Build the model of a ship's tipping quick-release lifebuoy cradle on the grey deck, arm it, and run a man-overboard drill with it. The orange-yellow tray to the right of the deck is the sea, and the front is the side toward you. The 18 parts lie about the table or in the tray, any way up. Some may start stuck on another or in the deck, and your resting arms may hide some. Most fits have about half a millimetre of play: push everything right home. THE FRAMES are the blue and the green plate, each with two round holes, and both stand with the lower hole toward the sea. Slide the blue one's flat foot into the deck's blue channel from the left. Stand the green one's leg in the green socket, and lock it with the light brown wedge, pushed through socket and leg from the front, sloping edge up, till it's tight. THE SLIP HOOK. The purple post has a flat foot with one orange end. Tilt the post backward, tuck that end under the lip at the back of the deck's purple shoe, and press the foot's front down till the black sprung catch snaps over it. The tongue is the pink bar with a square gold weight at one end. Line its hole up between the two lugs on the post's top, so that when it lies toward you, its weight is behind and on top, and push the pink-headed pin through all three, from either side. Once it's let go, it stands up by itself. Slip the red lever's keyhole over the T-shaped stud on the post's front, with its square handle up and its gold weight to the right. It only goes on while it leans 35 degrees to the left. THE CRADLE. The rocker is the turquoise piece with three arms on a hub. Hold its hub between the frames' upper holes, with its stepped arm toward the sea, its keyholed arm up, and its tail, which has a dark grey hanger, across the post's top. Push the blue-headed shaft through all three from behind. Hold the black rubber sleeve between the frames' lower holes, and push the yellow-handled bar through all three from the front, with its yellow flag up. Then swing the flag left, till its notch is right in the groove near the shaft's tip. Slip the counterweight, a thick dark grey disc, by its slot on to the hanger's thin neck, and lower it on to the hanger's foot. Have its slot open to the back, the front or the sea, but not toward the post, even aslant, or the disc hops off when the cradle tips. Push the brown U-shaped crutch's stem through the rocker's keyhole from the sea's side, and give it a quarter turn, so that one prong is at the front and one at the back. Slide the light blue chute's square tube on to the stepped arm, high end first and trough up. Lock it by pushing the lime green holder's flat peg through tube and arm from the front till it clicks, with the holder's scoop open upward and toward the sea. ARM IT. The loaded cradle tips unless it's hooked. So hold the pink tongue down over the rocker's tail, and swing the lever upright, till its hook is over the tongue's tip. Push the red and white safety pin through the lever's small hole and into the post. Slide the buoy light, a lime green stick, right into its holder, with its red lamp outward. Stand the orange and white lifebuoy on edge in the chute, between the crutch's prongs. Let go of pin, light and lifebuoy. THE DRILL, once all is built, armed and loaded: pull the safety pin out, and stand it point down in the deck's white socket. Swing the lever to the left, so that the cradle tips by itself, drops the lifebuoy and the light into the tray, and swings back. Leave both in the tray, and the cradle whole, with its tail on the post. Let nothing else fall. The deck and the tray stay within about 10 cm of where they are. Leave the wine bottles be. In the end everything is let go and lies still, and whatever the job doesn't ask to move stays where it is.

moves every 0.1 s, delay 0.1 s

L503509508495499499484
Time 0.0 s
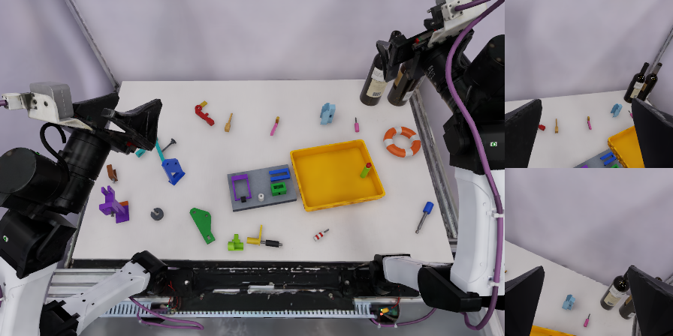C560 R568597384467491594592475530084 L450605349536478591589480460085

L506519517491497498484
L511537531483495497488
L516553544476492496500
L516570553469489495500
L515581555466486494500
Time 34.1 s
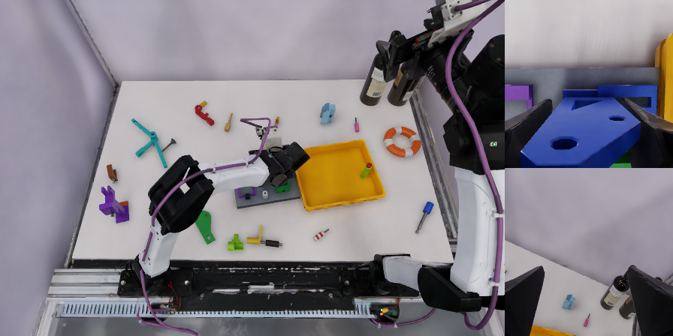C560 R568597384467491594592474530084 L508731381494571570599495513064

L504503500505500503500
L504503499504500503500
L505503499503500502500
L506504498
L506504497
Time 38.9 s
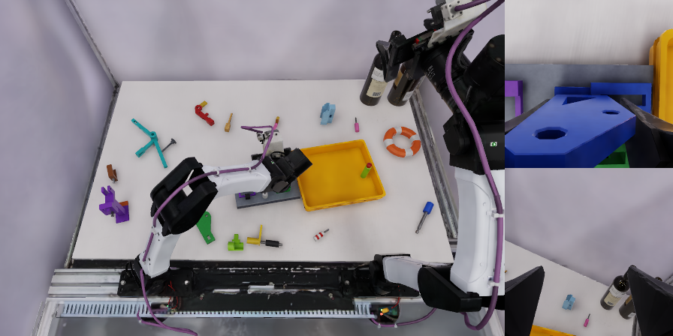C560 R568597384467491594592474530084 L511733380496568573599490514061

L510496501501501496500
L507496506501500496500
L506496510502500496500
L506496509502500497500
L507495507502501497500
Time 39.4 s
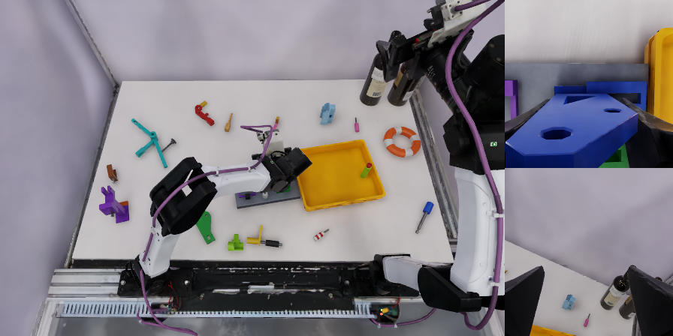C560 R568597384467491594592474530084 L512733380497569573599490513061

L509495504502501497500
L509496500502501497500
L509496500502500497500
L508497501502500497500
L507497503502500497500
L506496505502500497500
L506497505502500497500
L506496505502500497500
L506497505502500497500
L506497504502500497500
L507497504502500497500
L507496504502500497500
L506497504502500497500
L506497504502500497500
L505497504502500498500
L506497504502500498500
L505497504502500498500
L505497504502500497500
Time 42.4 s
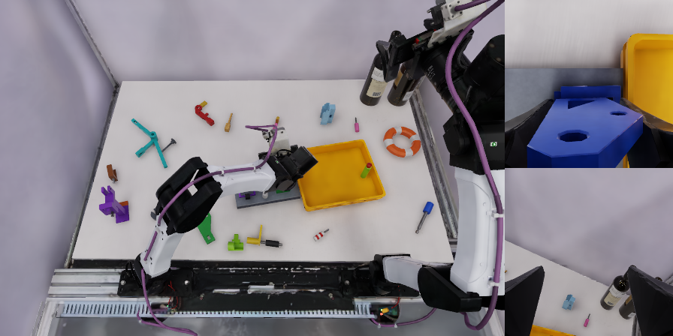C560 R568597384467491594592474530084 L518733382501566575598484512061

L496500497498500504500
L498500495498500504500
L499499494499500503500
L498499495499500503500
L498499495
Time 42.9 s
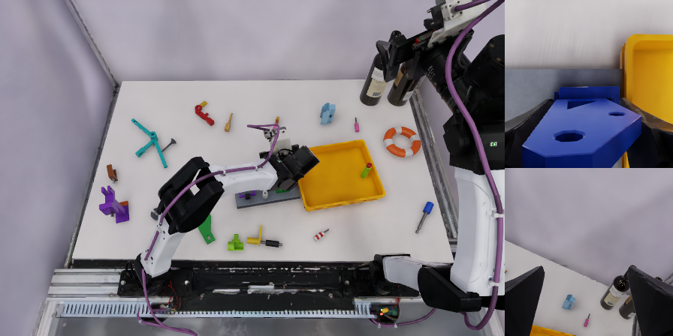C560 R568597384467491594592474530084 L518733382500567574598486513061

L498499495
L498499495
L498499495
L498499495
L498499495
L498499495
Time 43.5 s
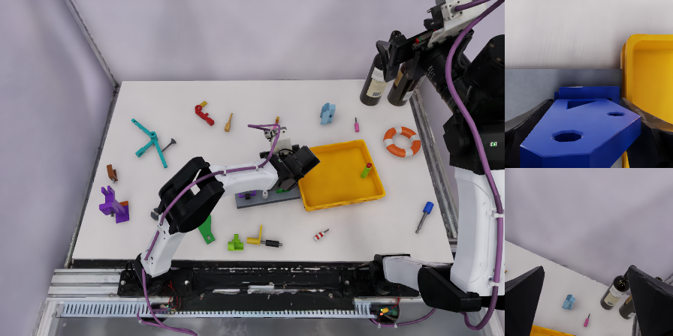C560 R568597384467491594592474530084 L518733382500567574598486513061

L498500496
L497500496
L494500499
L494500499
L494500499
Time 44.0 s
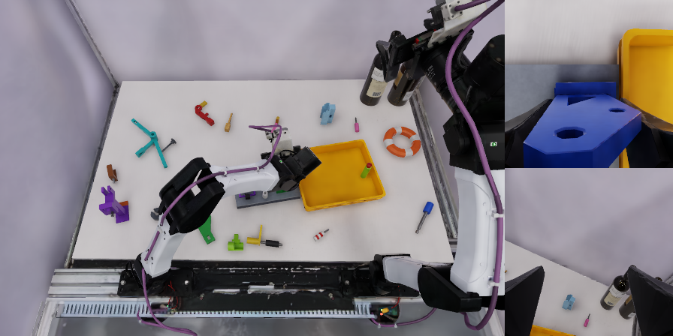C560 R568597384467491594592474530084 L519733381500567574598486512061

L495500500
L495499500
L496499501
L497499501
L497499501
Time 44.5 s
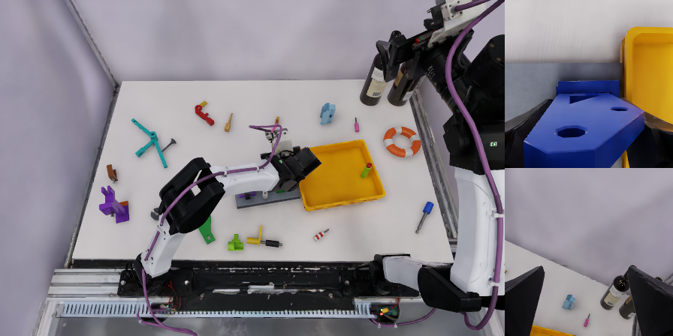C560 R568597384467491594592474530084 L518733381500568573598487512061

L497499501
L498499501
L498499501
L498499501
L498499501
L498499501
L498499500
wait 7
L500498501
hold
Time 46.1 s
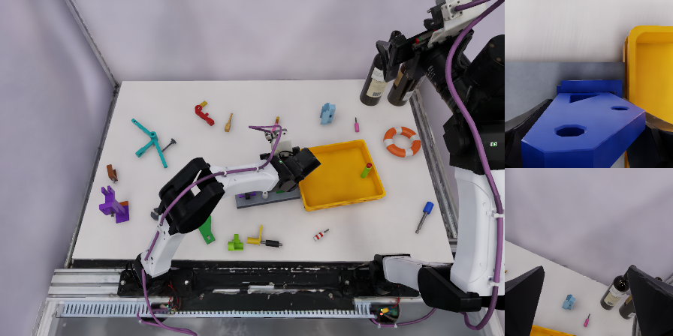C560 R568597384467491594592474530084 L518733381499568574598488513061

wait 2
L502498501
L502496502501499501500
L504497503
L507497505
L510496506
L511497507
L510503504
L509507501
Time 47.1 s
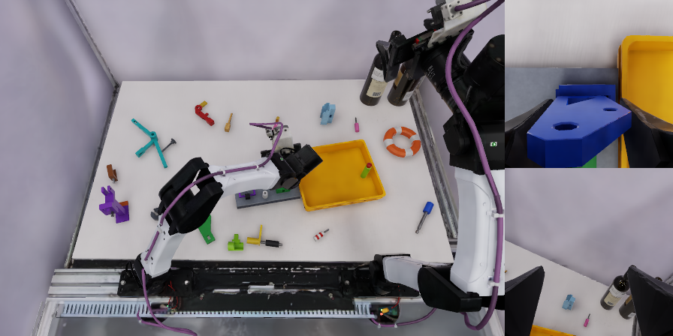C560 R568597384467491594592474530084 L519729382498566575598487513061

L509510500
L508511499
L508512499
L508511499
L508511499
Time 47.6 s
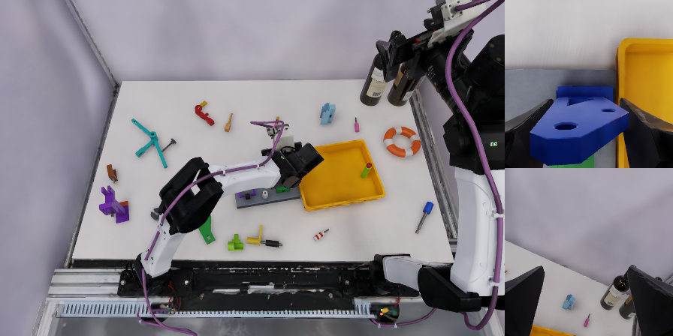C560 R568597384467491594592474530084 L519729382498566575598488513061

L508512499
L507511499
L506507498
L506502499
L505498500499501497500
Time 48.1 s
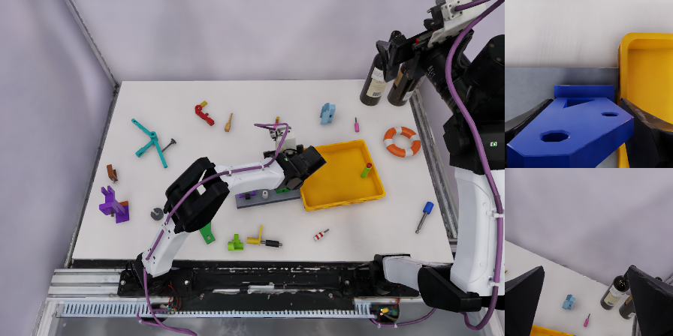C560 R568597384467491594592474530084 L520732382496567574599491514061

L505497500499501497500
L505497500499501497500
L505497500500501497500
L505498500500501497500
L505498500500501497500
L505498500500501497500
L504498500500501497500
L504498500
L504498501
L503498501
L503498501
L503498501
L503498501
L503498501
L503497501
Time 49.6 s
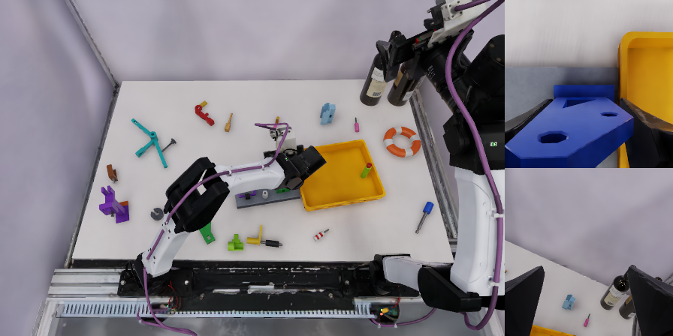C560 R568597384467491594592474530084 L520732382496567574599491513061

L503497501
L503498501
L503498501
L503498500
L503493496500500499505
L502489492499500501505
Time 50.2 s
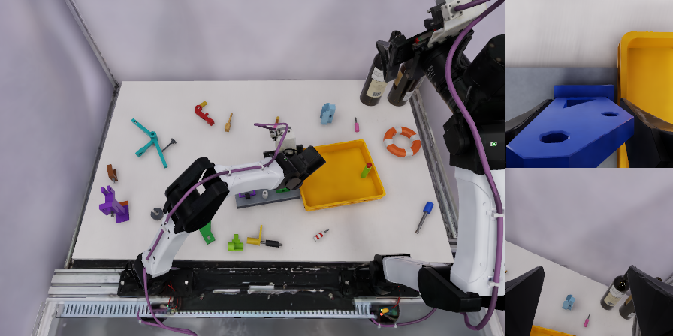C560 R568597384467491594592474530084 L520732382497567574599490513062

L502482488
L501476485
L501470481
L501464479
L501451476501500503500
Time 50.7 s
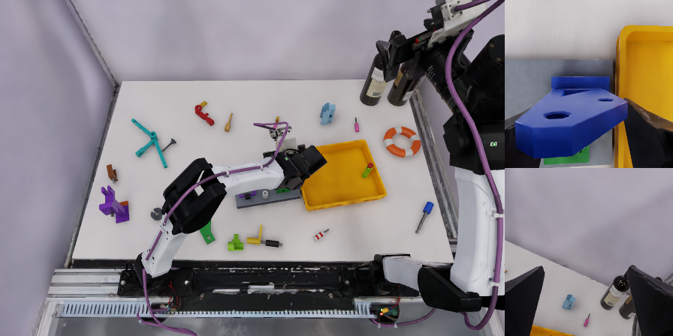C560 R568597384467491594592474530084 L523728379501569573598485512066

L494444475501499506500
L481436474499497513500
L474431474498496517500
L463437476497496520500
L452449476496496524500
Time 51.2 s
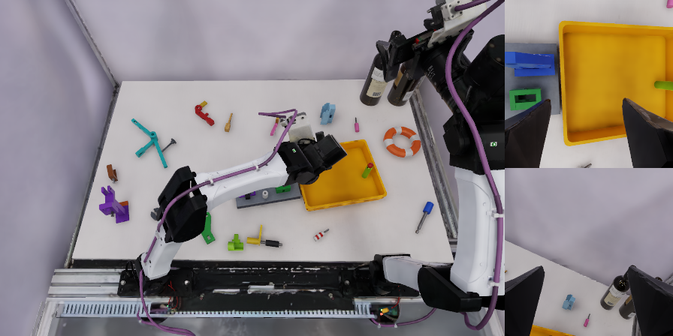C560 R568597384467491594592474530084 L536696371516564575594467509066

L428481486490494530500
L412499497485493532500
L393521506477492534500
L377530513470491533500
L368534510464491529500
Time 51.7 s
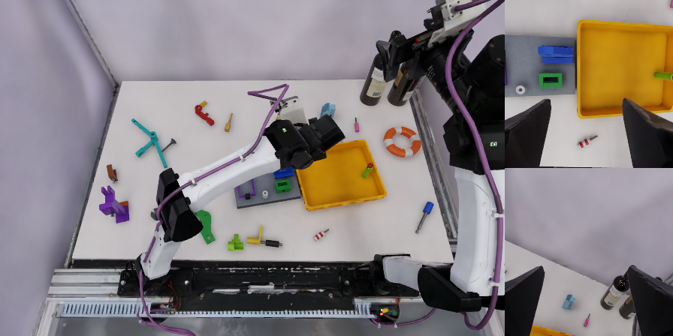C560 R568597384467491594592474530084 L520689372505575565596478518066

L366539499459493526500
L373542480455495520500
L380542467453497514500
L387538451451497506500
L392531441450495498500
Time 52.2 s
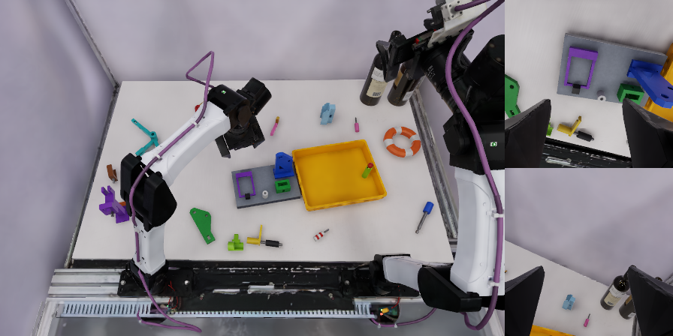C560 R568597384467491594592474530084 L481700377495595530592493538066

L404528430451493489500
L416526423452492483500
L442534425460495483500
L466539433468498484500
L489553445477503491500
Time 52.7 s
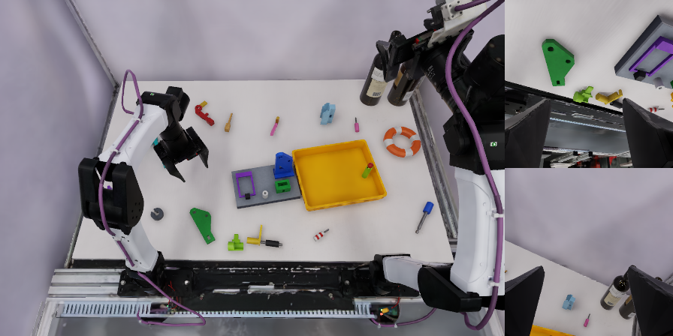C560 R568597384467491594592474530084 L453712362517598494581489557066

L502563456484506498500
L502561462488506502500
L501556463489506505500
L497537467488504506500
L492522469487502507500
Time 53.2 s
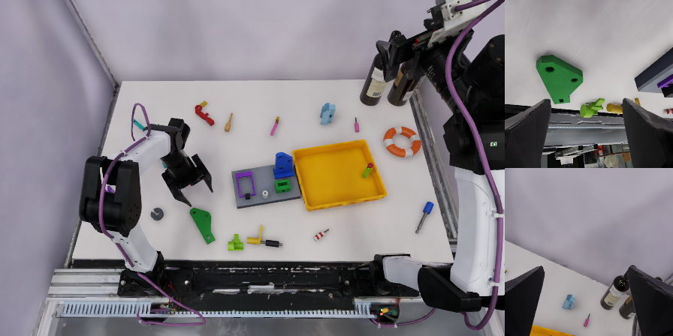C560 R568597384467491594592474530084 L457731355525597492583483553066

L489511471485501507500
L486508468483501507500
L485507464482502508500
L485507462481502508500
L484507461481502509500
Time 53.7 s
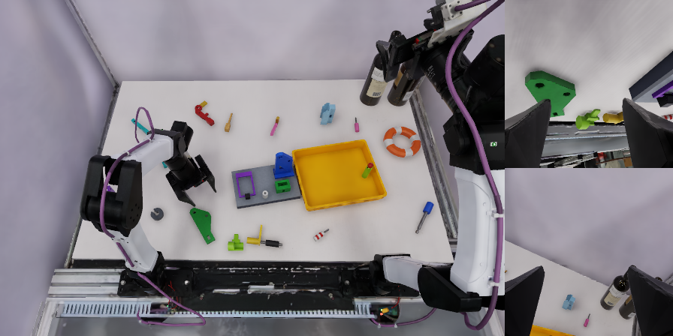C560 R568597384467491594592474530084 L458733357526597496583480552066

L485506462481502508500
L485504465482501508500
L488499470485501506500
L490496475489501505500
L493494480491501503500
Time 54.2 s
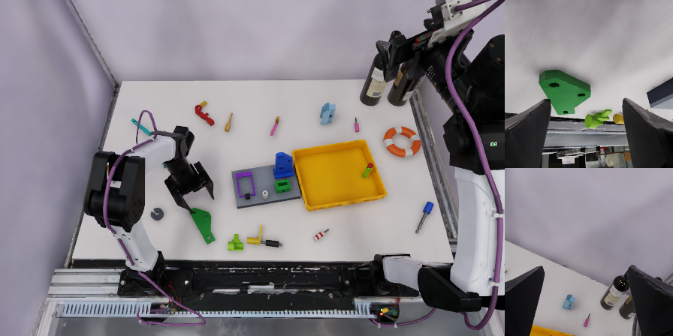C560 R568597384467491594592474530084 L456735352521597486584490554066

L495495484493501502500
L497495489495501501500
L498496493497500500500
L500497497
L500498500
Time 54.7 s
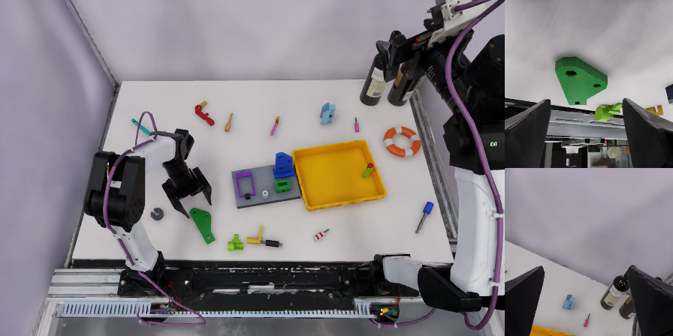C560 R568597384467491594592474530084 L455734347518596479585496553066

L501499502
L501499502
L502499502
L502499502
L502499502
L501499502
L501499502
L501499502
L502500502
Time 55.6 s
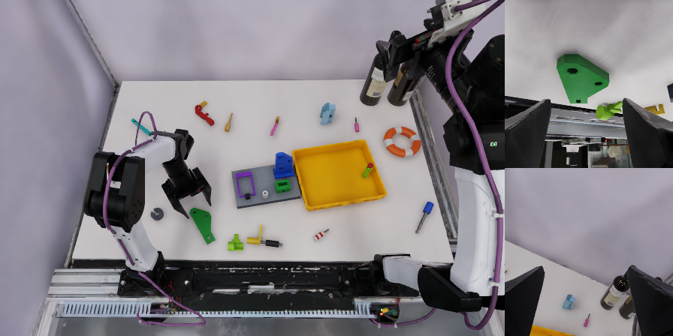C560 R568597384467491594592474530084 L454733347518596479585496553066

L501500501
L501500501
L501503500
L502505499
L503511495500500501500
L504515492
L506519491
L508521491
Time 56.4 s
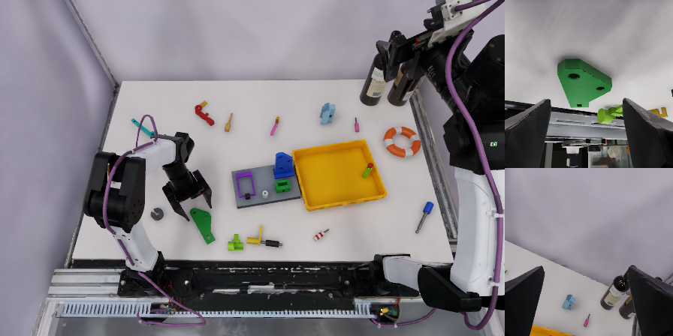C560 R568597384467491594592474530084 L455737345518596478585496553066

L507518494
L506515497
L504510500
L503507501
L503505500
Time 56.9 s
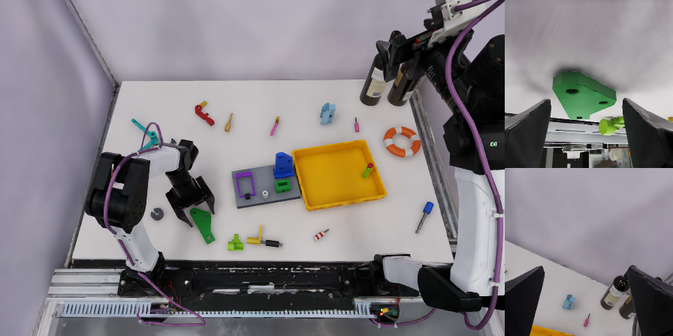C560 R568597384467491594592474530084 L456741343518596480585494553066

L502505498
L502504497
L502504497
L501504497
L500504497
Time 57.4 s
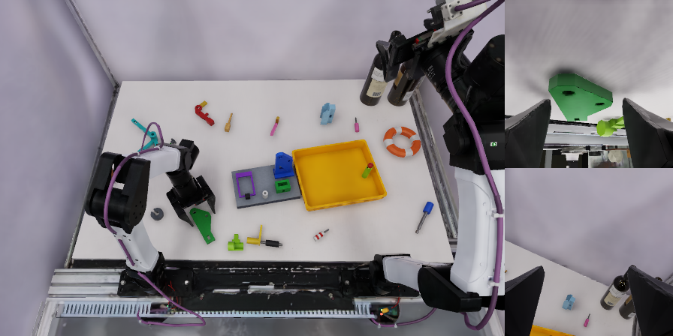C560 R568597384467491594592474530084 L457741344518596481585495553066

L500503498
hold
hold
hold
L500500500500501500460
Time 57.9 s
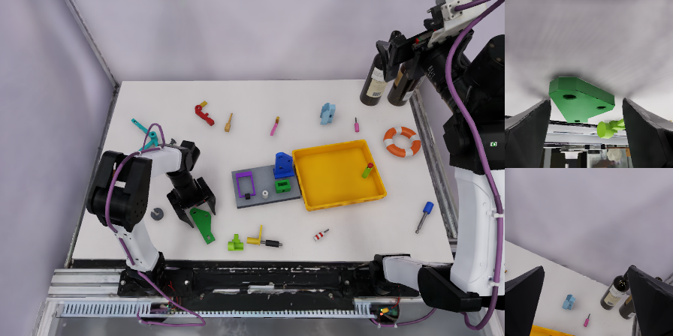C560 R568597384467491594592474530084 L457742343518596479584496554066

L500500500500501500460
L500500501500501500460
L500500501500501500460
L500500501500501500460
L500500501500501500460
